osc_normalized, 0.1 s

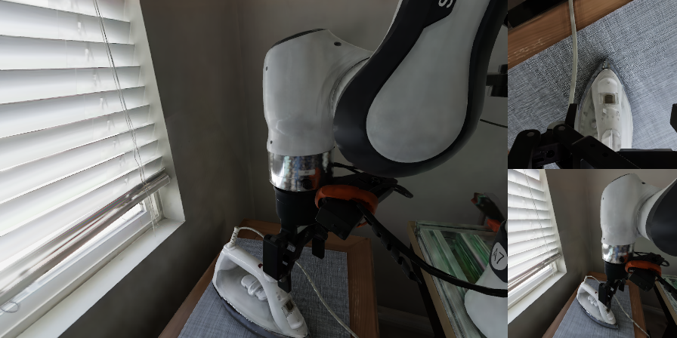R 304 20 181, -1 0 -100, 45 89 0, 88. Camera 256 336 494, 33 -87 -37, -94 -32 -8

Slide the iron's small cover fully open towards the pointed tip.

[0.003, -0.001, 0.001, 0.000, 0.000, 0.000, -1.00]
